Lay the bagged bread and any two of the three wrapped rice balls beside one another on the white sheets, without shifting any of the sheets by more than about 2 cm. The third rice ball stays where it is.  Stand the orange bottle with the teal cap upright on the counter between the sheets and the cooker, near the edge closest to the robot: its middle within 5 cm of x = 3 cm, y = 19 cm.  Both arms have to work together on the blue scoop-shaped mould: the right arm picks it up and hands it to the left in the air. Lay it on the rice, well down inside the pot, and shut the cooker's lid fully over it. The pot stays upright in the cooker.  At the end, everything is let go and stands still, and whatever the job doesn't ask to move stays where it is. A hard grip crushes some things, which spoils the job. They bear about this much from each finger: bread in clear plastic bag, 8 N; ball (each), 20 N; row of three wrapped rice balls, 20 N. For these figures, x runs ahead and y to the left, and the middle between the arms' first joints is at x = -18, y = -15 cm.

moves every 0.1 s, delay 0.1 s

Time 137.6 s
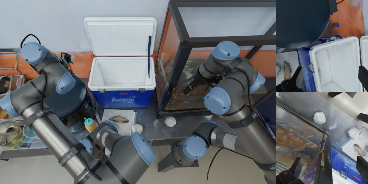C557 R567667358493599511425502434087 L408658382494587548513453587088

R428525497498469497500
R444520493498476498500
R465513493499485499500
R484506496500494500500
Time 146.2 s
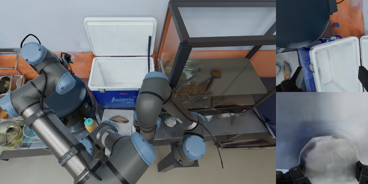C557 R502810350500600500502500400069 L408658382494587548513453587088

R502482501
R489473500
R474467499
R470475498
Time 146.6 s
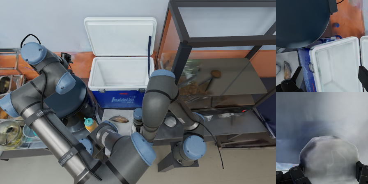C557 R501803350500600500502500400069 L408658382494587548513453587088

R477488498
R483498498
R482498499
R483498499
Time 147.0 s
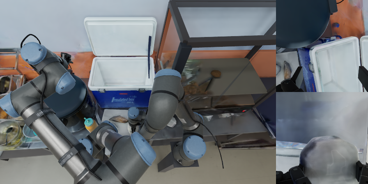C557 R492798349500600500502500400069 L408658382494587548513453587088

R483498499
R484499498
R486499499
R488499499
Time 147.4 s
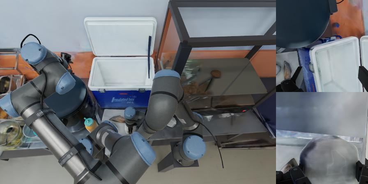C557 R487798348500600500502500400069 L408658382494587548513453587088

R488499499
R488499499
R489499499
R491499499
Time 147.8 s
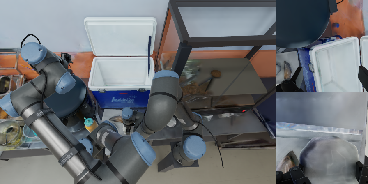C557 R483797348500600500502500400069 L408658382494587548513453587088

R491500499
R492500499
R493500499
R494499499
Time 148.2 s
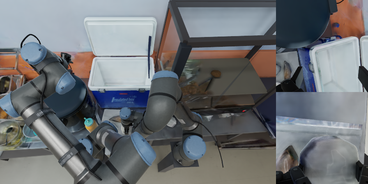C557 R480797348500600500502500400069 L408658382494587548513453587088

R494500500
R494500500
R495500500
R496499499
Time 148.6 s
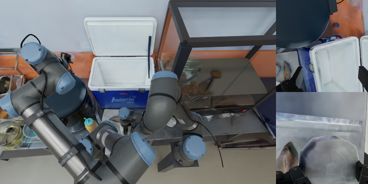C557 R478797347500600500502500400069 L408658382494587548513453587088

R496499499
R496500499
R495500500
R496500500
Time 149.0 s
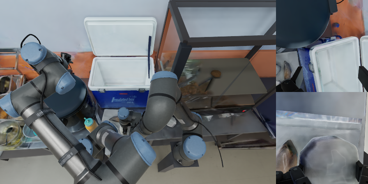C557 R477797347500600500502500400069 L408658382494587548513453587088

R496499500
R497500499
R496499499
R496500500
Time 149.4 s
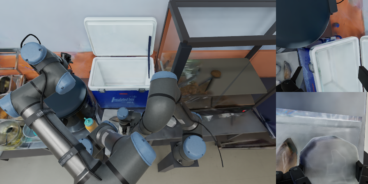C557 R476797347500600500502500400069 L408658382494587548513453587088

R496499500
R496500500
R497500499
R497500500
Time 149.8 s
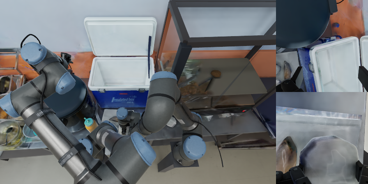C557 R475796347500600500502500400069 L408658382494587548513453587088

R498500500
hold
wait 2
R498506500
R497511500
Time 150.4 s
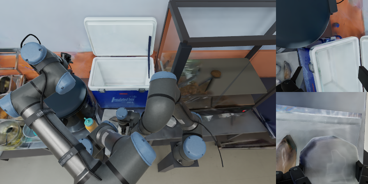C557 R474797347500600500502500400069 L408658382494587548513453587088

R496516500
R496515500
R496516500
R496515500
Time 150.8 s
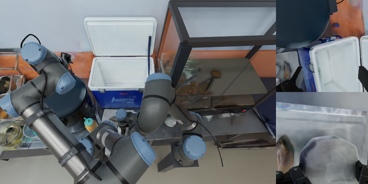C557 R473802347500600500502500400069 L408658382494587548513453587088

R497512499
R498510499
R498509500
R499508500
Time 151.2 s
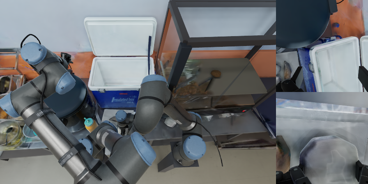C557 R473806347500600500502500400069 L408658382494587548513453587088

R499506500
R500503500
hold
R499500500500500500519
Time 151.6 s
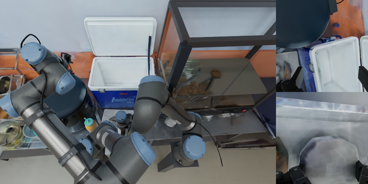C557 R473808347500600500502500400069 L408658382494587548513453587088

R499500500500500500519
R499500500500500500518
R501500500500500500505
hold
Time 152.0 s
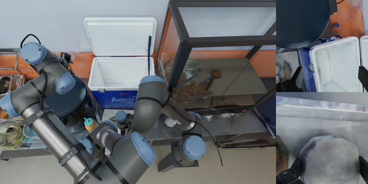C557 R472808347500600500502500400087 L408658382494587548513453587088

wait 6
R500497500
R500495500
R500487500
R499481500
R499464506
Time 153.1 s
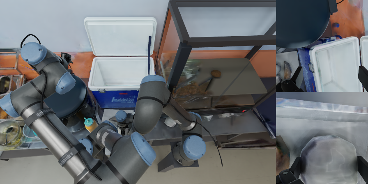C557 R473806347500600500502500400087 L408658382494587548513453587088

R499451512
R500447527
R499452538
R499472529
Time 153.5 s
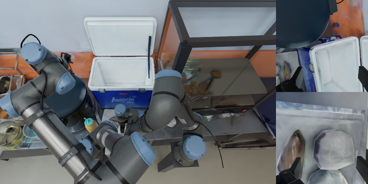C557 R472790353500600500502500400087 L408658382494587548513453587088

R499487512
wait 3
R496501500499500501500
R488505499497497505500
R477510499494493511500
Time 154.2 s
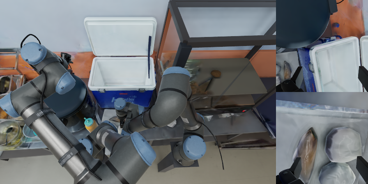C557 R471785358499600499503499400087 L408658382494587548513453587088

R469514499492489517500
R463514500492486522500
R461512501493483525500
R463509503495482527500
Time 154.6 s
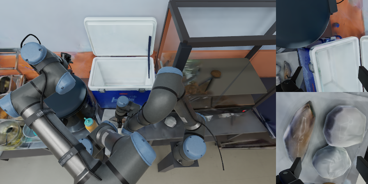C557 R460789357478597488518492402087 L408658382494587548513453587088

R468505504497481527500
R475501504500483526500
R482498503501485523500
R489498502502488519500
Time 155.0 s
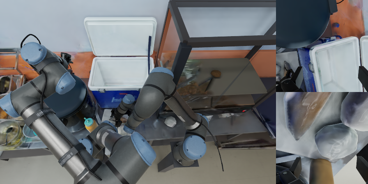C557 R448790358451584475542498409087 L408658382494587548513453587088

R494499501502492512500
R498500501501497505500
hold
hold
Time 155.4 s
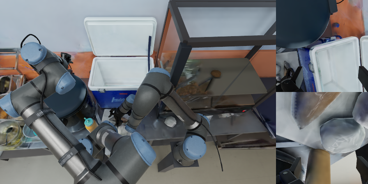C557 R446790358442577471550505413087 L408658382494587548513453587088

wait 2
L508499500500502500500
L528496501500508500500
L556492500500516500500
L580489495500522500500
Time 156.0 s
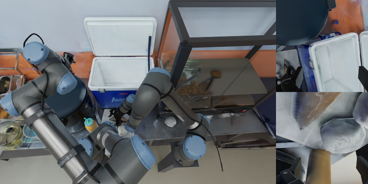C557 R446790358442577471550505413087 L414657382497587549518453586088

L593487486500526500500
L594487476500527500500
L584488470500526500500
L567490470500521500500
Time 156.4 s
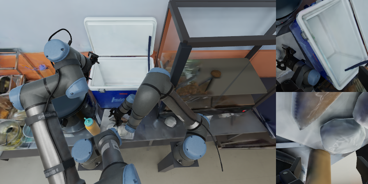C557 R446790358443577471550505413087 L447653378513587547545453576088

L543493478500514500500
L519496490500506500500
L504499498
hold
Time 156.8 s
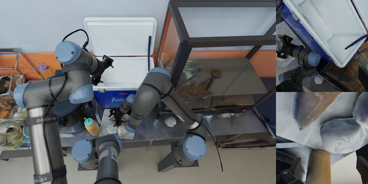C557 R446790358443577471550505413087 L461651372520587544556453568088

hold
hold
R494502500500500500460
R488503501500500500460
R484504501500499500460
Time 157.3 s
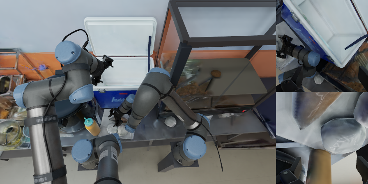C557 R444791358442577471550505413071 L461651372520587544556453568088

R488503501500499500460
R488503500500500500460
R487503500500500500460
R484504501500500500468
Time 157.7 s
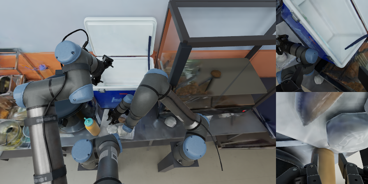C557 R440791358443577471550505413027 L461651372520587544556453568088

R488503501500500500484
R488503501
R487503501
R484504501
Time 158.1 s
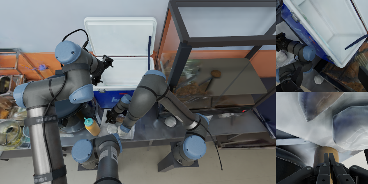C557 R436793359442576471550505413003 L461651372520587544556453568088

R488503500
R488503500
R487504501
R484504501
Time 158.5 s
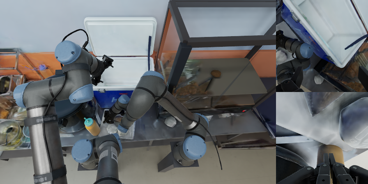C557 R431794359442576471550505413003 L461651372520587544556453568088

R488503501
R489505500
R489508501
R487509501
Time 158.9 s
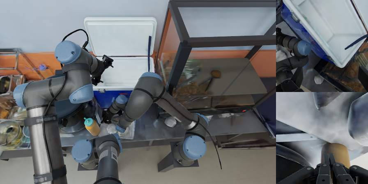C557 R426795359442576471550505413003 L461651372520587544556453568088

R487508501
R488508500
R493505500
R494505500
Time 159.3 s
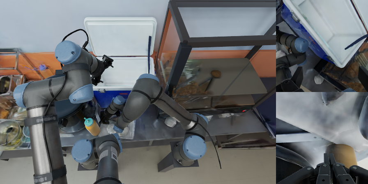C557 R422798359442576471550505413003 L461651372520587544556453568088

R494504500
R492506500
R493505500
R493505500
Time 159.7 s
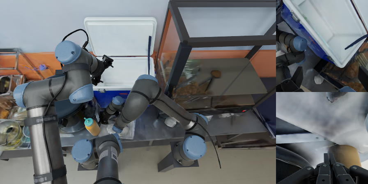C557 R419800359442576471550505413003 L461651372520587544556453568088

R494504500
R494504500
R495503500
R495503500
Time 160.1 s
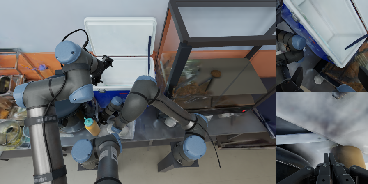C557 R417801359442576471550505413003 L461651372520587544556453568088

R496503500
R497503500
R498503500
R498503500
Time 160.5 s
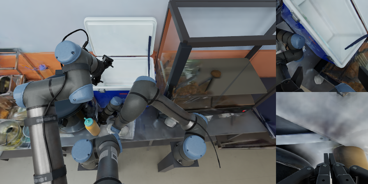C557 R416802360442576471550505413003 L461651372520587544556453568088

R498503499
R498502499
R499502499
R498502500
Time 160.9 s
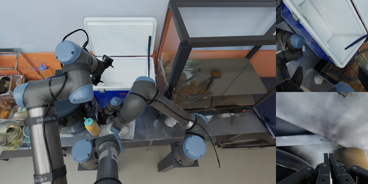C557 R415803359443577471550505413003 L461651372520587544556453568088

R499503500
R498503500
R499503500
R498502500
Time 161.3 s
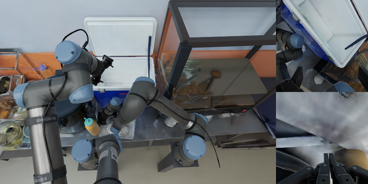C557 R415804360443577471550504413003 L461651372520587544556453568088

R499501499
R498502499
R499502499
R499502500
